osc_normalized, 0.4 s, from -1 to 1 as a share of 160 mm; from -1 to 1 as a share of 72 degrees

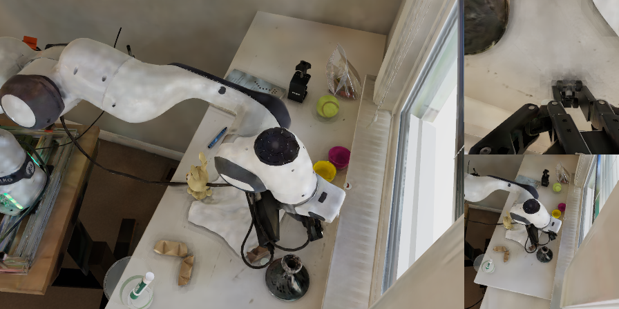R 820 -185 21, 33 8 -94, -26 97 0, 25. Camera 656 -590 822, -3 60 -80, 100 5 0

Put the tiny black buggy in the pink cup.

[-0.039, -0.008, 0.121, 0.000, -0.002, -0.001, 0.99]
